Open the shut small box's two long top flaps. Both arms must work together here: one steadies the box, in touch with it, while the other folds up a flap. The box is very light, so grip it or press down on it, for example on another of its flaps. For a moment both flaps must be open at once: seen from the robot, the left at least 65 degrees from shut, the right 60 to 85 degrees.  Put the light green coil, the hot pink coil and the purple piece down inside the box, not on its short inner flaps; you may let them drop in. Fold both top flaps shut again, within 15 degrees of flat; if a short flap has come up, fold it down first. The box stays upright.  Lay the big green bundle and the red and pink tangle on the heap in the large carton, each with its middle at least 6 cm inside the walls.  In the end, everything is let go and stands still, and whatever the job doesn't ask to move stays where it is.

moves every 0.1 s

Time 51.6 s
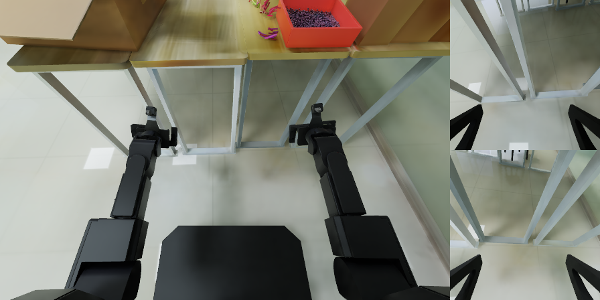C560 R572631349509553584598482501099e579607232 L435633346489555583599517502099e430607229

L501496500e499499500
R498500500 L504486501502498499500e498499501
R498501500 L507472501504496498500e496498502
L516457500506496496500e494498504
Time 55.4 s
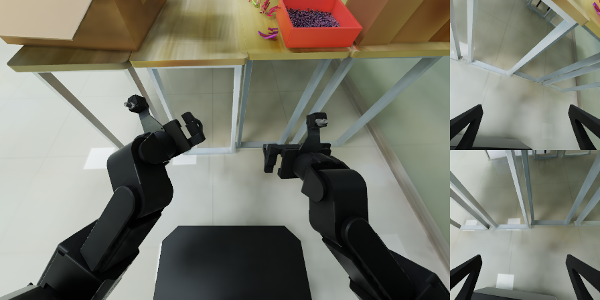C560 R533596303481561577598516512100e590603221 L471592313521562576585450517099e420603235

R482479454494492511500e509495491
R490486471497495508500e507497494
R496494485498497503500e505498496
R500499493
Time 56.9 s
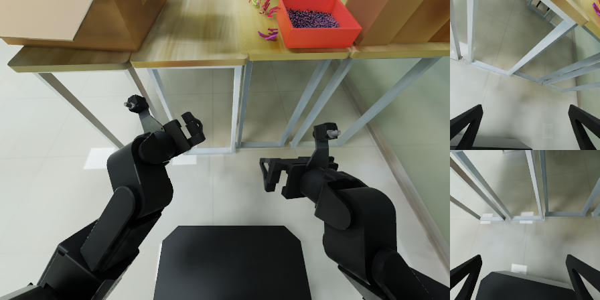C560 R529591293471562572595526517100e592602219 L471591313521562576585450517099e420603235

R500474500e500474499 L500473501e501474500
R500470500e500469499 L500469501e501470499
R500466500e500465499 L500465501e501466499
R499461501e500462499 L501462501e500462498
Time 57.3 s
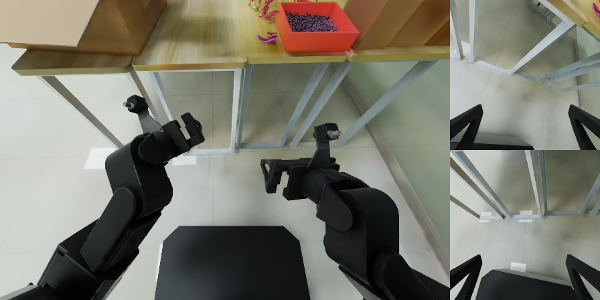C560 R532589295472564571596524516100e595600223 L473589315520564574586452518099e423601238

R498458503e500458499 L501458503e500458498
R497456505503500502500e501453498 L503457503e499454496
R496455506503501502500e501449496 L504458503e499451492
R495456504502500503500e501445492 L505458503e499447488
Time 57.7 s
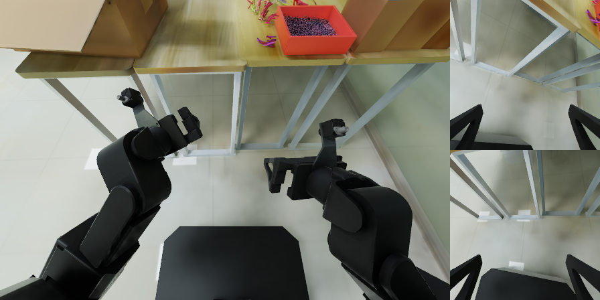C561 R533588292474565572596523514100e593603222 L472587313521564574586452517099e422603241

R494455505503500503500e503440489 L504458503e499444484
R496455505502500503500e505435486 L504458502e497440480
R495454506502500503500e506431483 L504458502e496437477
R495461506502500503500e508433479 L505465503e496440474
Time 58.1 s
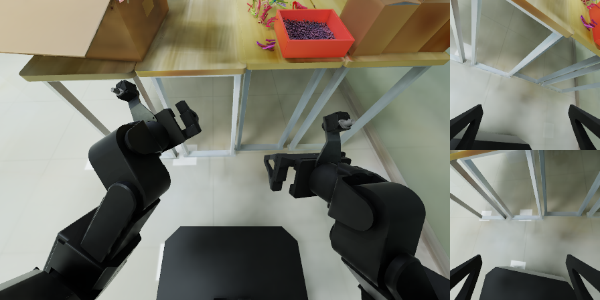C561 R530583293472565571596524516100e590602226 L470582314520563575586452517099e421601244

R496469506503501502500e511435474 L505472503e495444470
R497469504e513430472 L505472500e495440468
R497473502e513433473 L504474499e495443469
R497468503e513429473 L503469501e495439468
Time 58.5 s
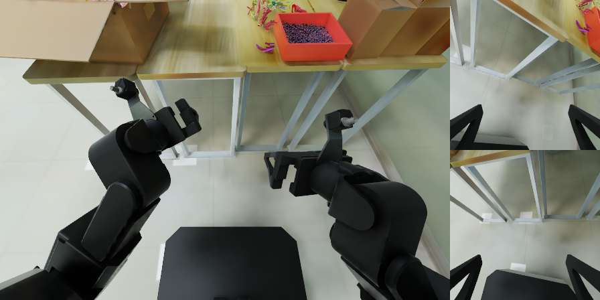C560 R537584290472564572596524516100e596605224 L477584311520563575586452517099e428603242

R497472503e513432473 L504474500e495442468
R496467504e513428472 L504469501e494438468
R496471503e513431472 L505473500e494441468
R496473504e513434472 L503474502e494444468
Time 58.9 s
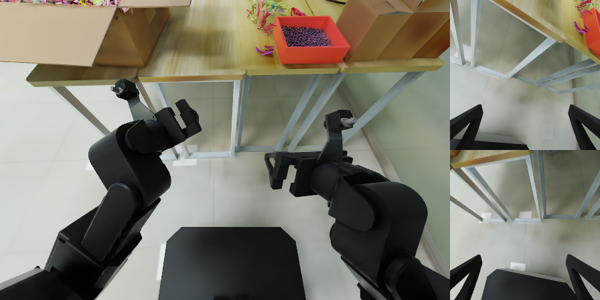C560 R536580295473563573596524515100e595601228 L476580316520562575586452517099e427600247

R496469504e513430472 L504471501e494440468
R497474502e513433473 L502474500e494443468
R497468504e513429472 L502469501e494439468
R497472503e513432473 L503474500e494442468
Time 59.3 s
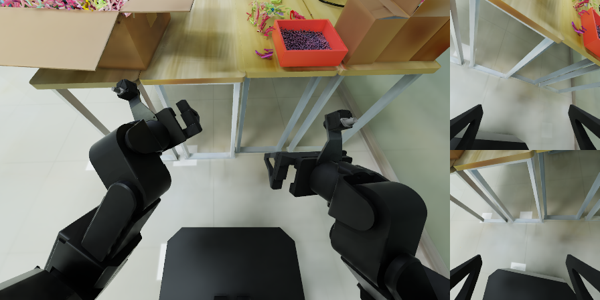C561 R533581292472564572596524515100e592601226 L474581314520563575586452517099e425600244

R497467504e513428472 L502468502e494438468
R497471503e513431472 L504473500e494441468
R497472504e513434472 L502474502e494444468
R496469503e513430472 L504471501e494440468
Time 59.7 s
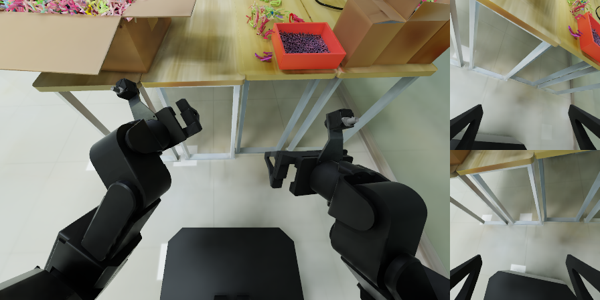C561 R533582294472563572596524516100e592603228 L473582315520562576586451517099e424601245

R496474502e513433473 L502474500e494443469
R497468504e513429472 L502469501e494439468
R497472502e513432473 L503474500e494442468
R497467504e513428472 L502468502e494438468
